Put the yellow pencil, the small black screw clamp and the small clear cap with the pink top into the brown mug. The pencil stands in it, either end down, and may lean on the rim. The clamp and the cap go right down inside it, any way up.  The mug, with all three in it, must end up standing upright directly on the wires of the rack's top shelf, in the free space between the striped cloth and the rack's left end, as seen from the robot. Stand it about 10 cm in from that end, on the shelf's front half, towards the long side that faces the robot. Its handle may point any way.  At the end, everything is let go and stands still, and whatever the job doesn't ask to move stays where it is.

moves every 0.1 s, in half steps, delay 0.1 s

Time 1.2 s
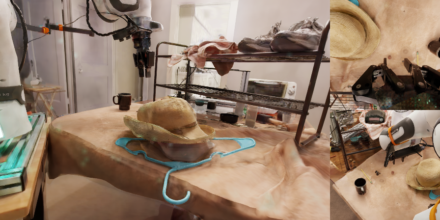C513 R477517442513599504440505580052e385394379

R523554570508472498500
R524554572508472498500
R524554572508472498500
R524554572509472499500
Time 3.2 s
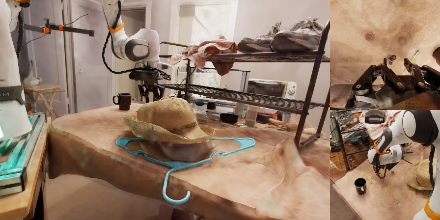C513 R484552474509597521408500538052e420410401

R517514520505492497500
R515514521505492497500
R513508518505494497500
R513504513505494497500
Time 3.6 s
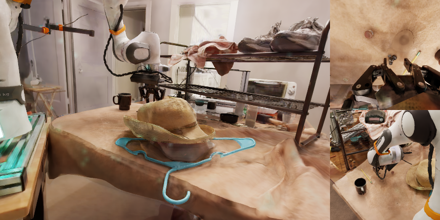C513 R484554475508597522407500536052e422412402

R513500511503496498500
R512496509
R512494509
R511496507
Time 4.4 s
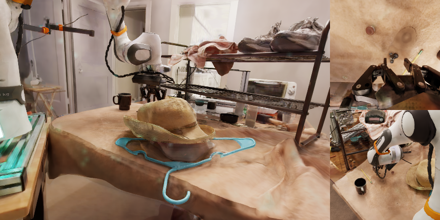C513 R486555477509597524406500534052e423413402

hold
hold
hold
hold
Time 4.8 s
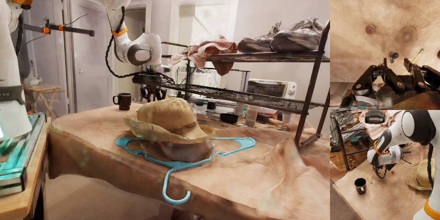C513 R486555477509597524406500534052e424414402

hold
R499512503500498500495
R501526506500496500495
R501526506
R502532508500494500500
R503530510
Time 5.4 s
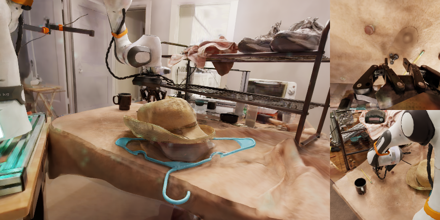C513 R486557477508597524406500533047e425415403

R503528510
R503524510500496500500
R504522507
R504520507499494498500
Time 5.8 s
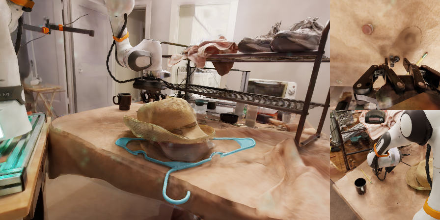C513 R486562479507597525405499531047e428418404

R504518507
R503516505
R503514505
R502508503
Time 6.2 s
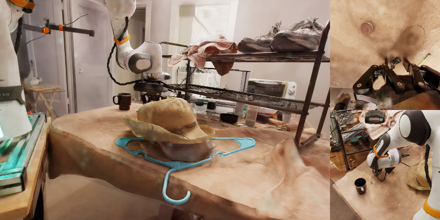C513 R486564479507597525405499530047e429419405

R502504503
hold
hold
hold
hold
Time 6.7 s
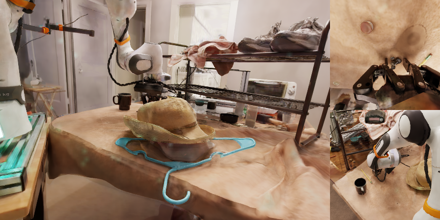C513 R487564480507597525405499530047e430420405

hold
hold
hold
hold
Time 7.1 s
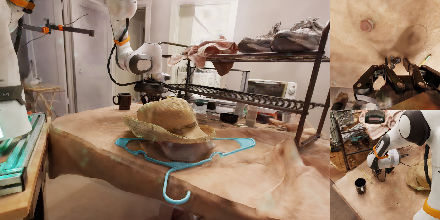C513 R487564480507597525404500528047e430420405

hold
hold
hold
R499500498500502500460
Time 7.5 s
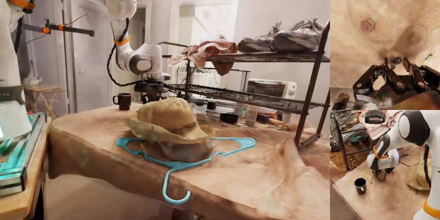C513 R487564480508597524404500529047e430420406

R499500498501500502460
R499500498500500500460
R499502498500500500466
R498502497501500502470
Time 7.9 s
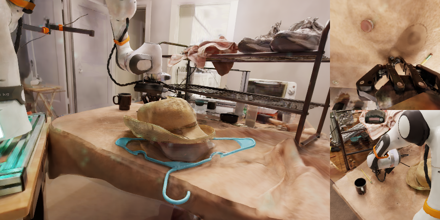C513 R487564480508597525404500529030e429420406

R499502498501500502471
R499502498501500502471
hold
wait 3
R488458488495500503490
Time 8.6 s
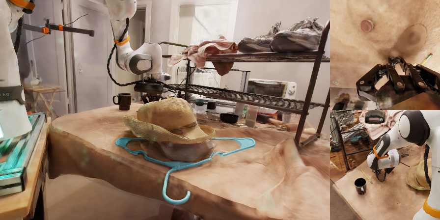C513 R487564480508597525405500530030e429419405

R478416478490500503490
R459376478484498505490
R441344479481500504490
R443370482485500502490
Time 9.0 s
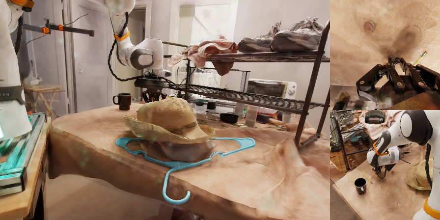C513 R486557479505598522404499529030e426416403

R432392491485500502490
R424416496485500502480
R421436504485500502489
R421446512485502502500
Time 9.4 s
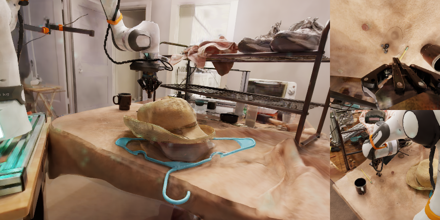C513 R478542479503599516404499529002e415407400

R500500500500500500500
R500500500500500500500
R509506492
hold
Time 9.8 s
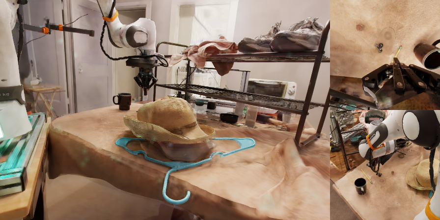C513 R474541480502599513404498529000e412406400

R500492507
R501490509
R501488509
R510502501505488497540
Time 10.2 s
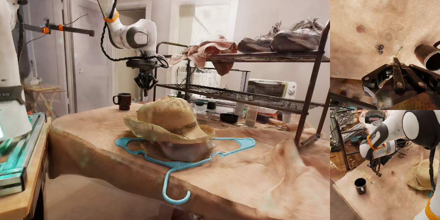C513 R474542480502599513404498530000e413406400

R520516491510478497540
R527532479511470498540
R531544470512468497540
R529548471513470499531
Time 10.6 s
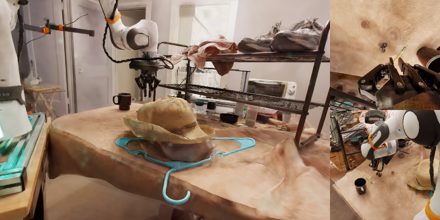C513 R478543479503599517402500518026e415407399

R522544478512472500522
R514534485510476501513
R506522494507484500500
R504514500507488500500
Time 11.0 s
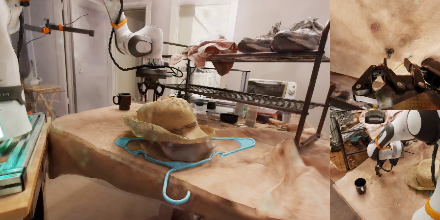C513 R482549474501598521400500504052e421409398

R503512501507488500500
R504512500507488500500
R508514498507490500500
R509516495507490500500
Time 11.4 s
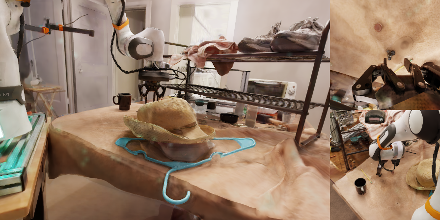C513 R483551473500597523400501497052e423411396

R510516497508490502500
R504512500506494503500
R504506502505496501500
R502502508
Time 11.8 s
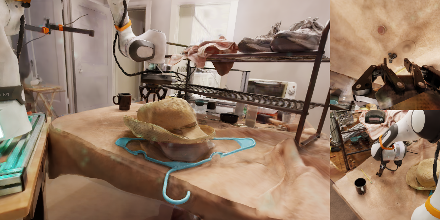C513 R484553471499597525400501492052e425412395

R499500510
R499500510
R500500507
R500500504
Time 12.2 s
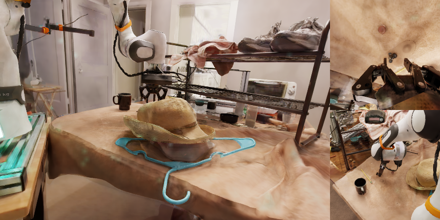C513 R484553472499597525400501492052e426412395

hold
hold
hold
hold
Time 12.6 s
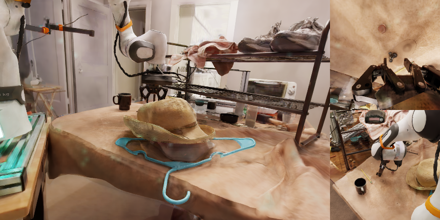C513 R484553472498596526400501492052e426412395

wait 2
R499516503498502501495
R501530506496502500495
R501530506
R504536507493502500500
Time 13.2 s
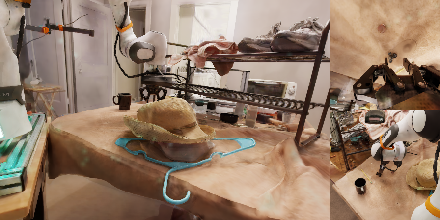C513 R484555473498596527400500492047e427413395

R506536506493504500500
R505534504490504499500
R506528503492504498500
R505524501491502496500
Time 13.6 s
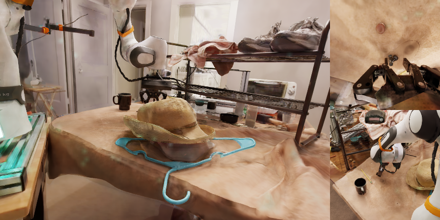C513 R484559474496597525400498492047e430416397

R507522500491502496500
R507522500491502496500
R507518500494502497500
R506516499494502497500
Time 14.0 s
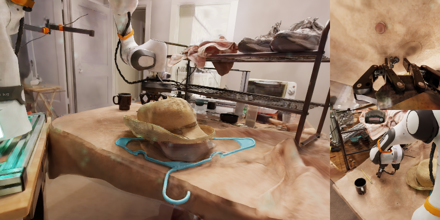C513 R484562475497597524400498492047e431418399

R506514499494502497500
R505510497494502497500
R505508497494502497500
R505504497494502497500
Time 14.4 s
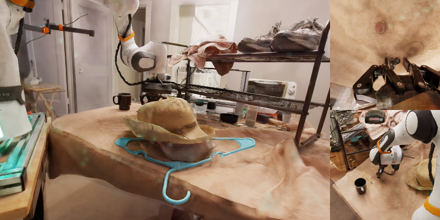C513 R484564475496597524400498492047e432419400

R505504497495502496500
R504502495495502496500
R504504495494502497500
R502502496494502497500
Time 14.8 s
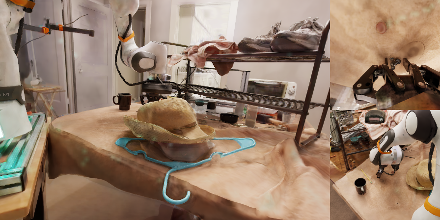C513 R484564475497597523400499493047e432419400

hold
hold
hold
R502498496
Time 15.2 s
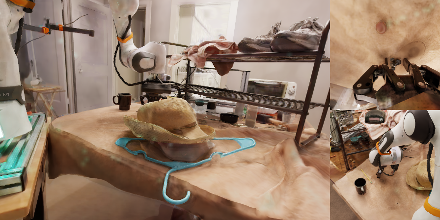C513 R484565475498598521400500493047e431419402

R501498495
hold
hold
hold
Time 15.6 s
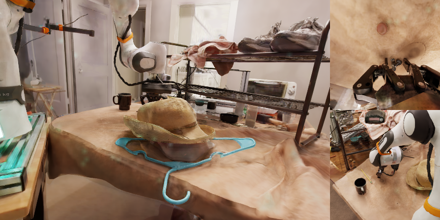C513 R485565475498598521400500494047e431419402

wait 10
R497498499501500502460
R497500499501500502460
R497500499501500502460
R497500499501500502466
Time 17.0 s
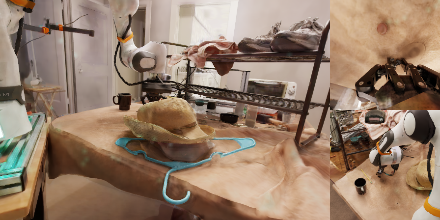C513 R485564474498598521400500494033e431419402

R497502499500500500470
R497502499500500500470
R497502499500500500470
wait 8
R494456494496514500490
R487410487492526502490
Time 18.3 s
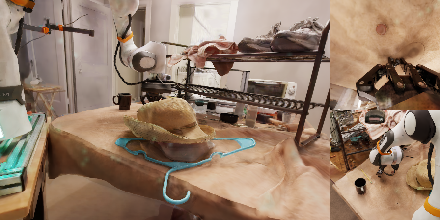C513 R484564474498598521400499494031e429417401

R472370491488540503490
R459342497485548502490
R444358507487548501490
R435384515488544500490
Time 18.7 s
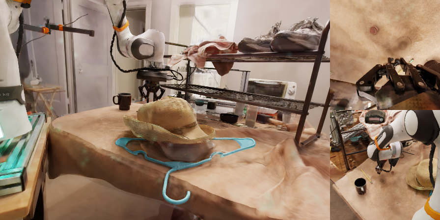C513 R481550474499599516401497511031e421411399

R432422519489540502490
R436450521489534502490
R444470526491530501490
R448478530491528501490
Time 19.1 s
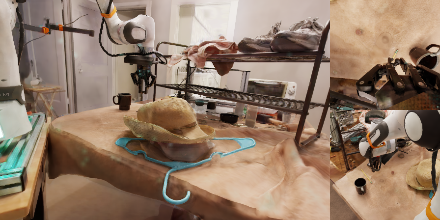C513 R469537478500599511404496529031e409403398

R449480532490528499490
R450480534490528499490
R449482535490526499490
R449484535492526498490
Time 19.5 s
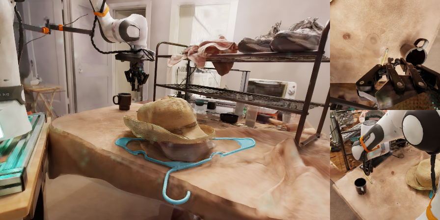C513 R459536483499600507409496541031e405402399

R469486525494520497490
R472490523494518497490
R475492521494518497490
R475494521494518497490
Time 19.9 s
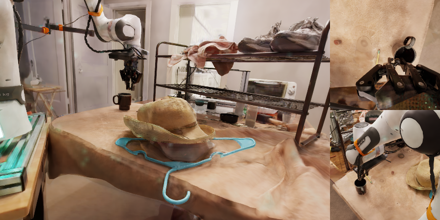C513 R452536487499600505413497549031e402402401

R483492519495512499490
R487494517495510499490
R491496517496510498490
R492496518496510498490
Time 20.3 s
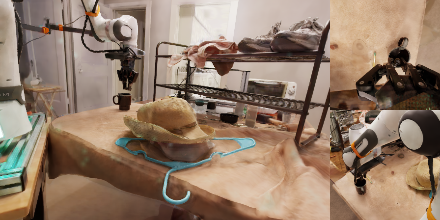C513 R447536488499600503416498553031e401402401

R491498519496510498490
R491500519496510498490
R491500519496510498490
R492502518496508498490
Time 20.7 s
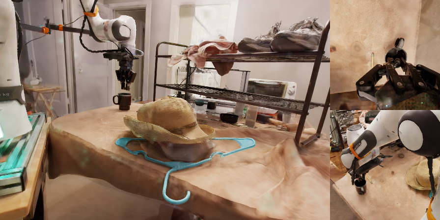C513 R444536489499600502418498557031e401402402

R496502516496506498490
R502502515496506498490
R505500513
R507500512
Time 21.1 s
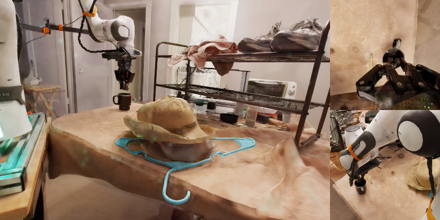C513 R443536490499600502419498558031e400402402

R508500514
R508500514
R508500514
R507500512
